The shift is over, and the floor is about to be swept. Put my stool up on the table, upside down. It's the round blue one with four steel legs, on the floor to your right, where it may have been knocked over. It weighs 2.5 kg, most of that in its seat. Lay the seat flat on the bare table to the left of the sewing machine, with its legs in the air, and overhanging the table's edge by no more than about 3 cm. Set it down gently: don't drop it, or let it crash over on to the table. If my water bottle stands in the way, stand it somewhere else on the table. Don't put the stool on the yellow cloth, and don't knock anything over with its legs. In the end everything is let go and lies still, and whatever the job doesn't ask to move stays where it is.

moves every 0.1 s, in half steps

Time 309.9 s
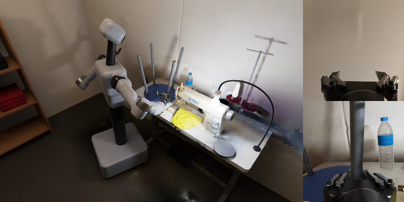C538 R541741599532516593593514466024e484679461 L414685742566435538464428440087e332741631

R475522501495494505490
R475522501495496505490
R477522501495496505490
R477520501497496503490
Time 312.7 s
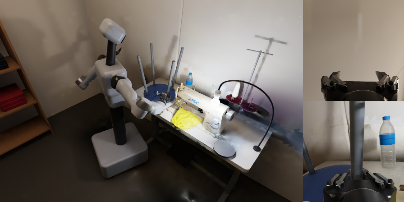C538 R540742599531517594593514467024e484678461 L414685742566435538464428440087e332741631

R488516499
R488516499
R486516499
R486516499
R488516499497498503534
R488516499497498503534
R490514498497498503530
R498506498500500502512
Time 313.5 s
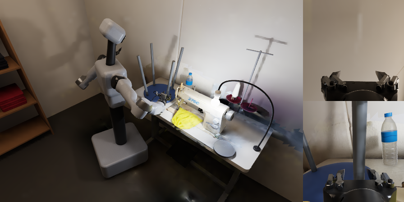C538 R538743599529518594594515468055e484679461 L414685742566435538464428440087e332741631

R498504498
hold
hold
hold
R498498489
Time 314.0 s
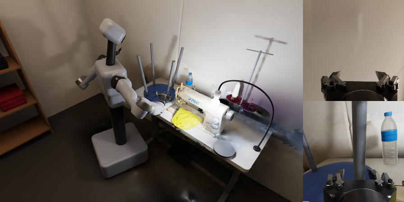C538 R538744599529518594593515468057e485676462 L414685742566435538464428440087e332741631

R495494478
R487490464
R481486455
R479476448e495408523
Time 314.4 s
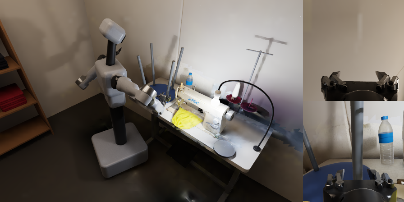C538 R535741591529518594593515468057e489657468 L414685742566435538464428440087e332741631

R477470446e475422513
R472460449
R466462451
R465470462498500500531e440464483
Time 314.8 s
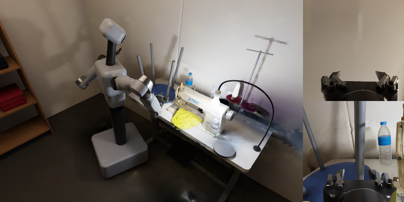C538 R529734580529519594593515468061e483643470 L414685742566435538464428440087e332741631

R474474470500500498531
R478478479502500498522
R483484482500500500507
R488488491
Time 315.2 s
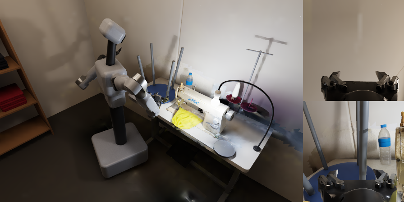C538 R526731576529519594593515468087e475640468 L414685742566435538464428440087e332741631

R494492490e467506483
R492492490e464514478
R494490490
R493494492
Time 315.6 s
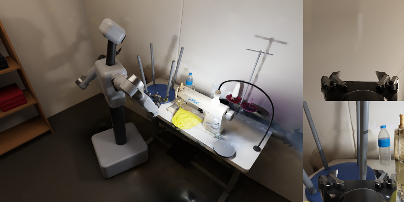C538 R524730574529519594593515468087e470640465 L414685742566435538464428440087e332741631

R493494492e474510486
R495494493e467516481
R495492493
R495494495
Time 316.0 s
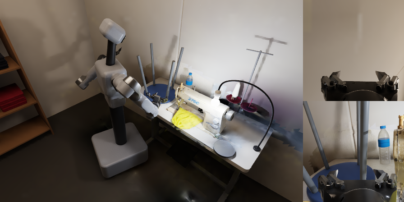C538 R523729572529519594593515468087e465641463 L414685742566435538464428440087e332741631

R497496497e484510490
Re486512489
R500496502
R497498503
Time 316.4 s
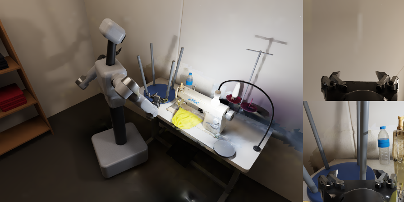C538 R523729571530519594593515467087e463642462 L414685742566435538464428440087e332741631

hold
hold
hold
hold
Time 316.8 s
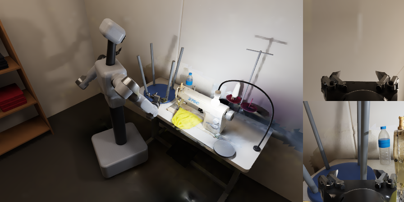C538 R523729572529519594594515468087e464642462 L414685742566435538464428440087e332741631

hold
hold
hold
hold
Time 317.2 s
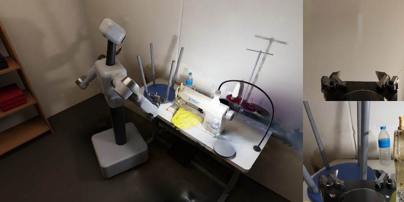C538 R523729572529519594594515468087e463642462 L414685742566435538464428440087e332741631

hold
hold
hold
hold
